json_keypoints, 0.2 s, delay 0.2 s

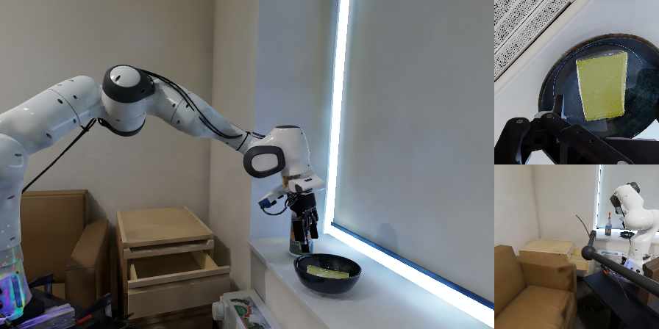R 532 -564 168, 15 -20 -97, 99 3 14, 90. Camera -379 -817 498, 89 45 -11, 46 -89 3
{"arm": {"points": [514.8, -539.5, 284.4, 477.9, -565.0, 160.3, 586.7, -562.2, 176.0]}}

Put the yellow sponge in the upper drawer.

{"arm": {"points": [539.9, -547.4, 284.2, 494.8, -584.9, 165.9, 603.2, -566.9, 170.0]}}
